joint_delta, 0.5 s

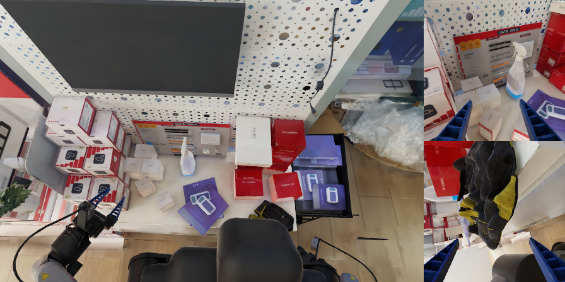R joints 41 -38 -1 -93 48 -57 51, 130 -233 21, 57 71 -41, -26 -32 -91, 90. L joints 26 23 68 -123 -66 -82 -37, 244 400 320, 87 -41 -26, -43 -90 1, 59. Camera 78 55 1200, 41 2 -91, 5 -100 0

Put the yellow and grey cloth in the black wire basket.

R455516560450553590554497 L500500500500500500500501
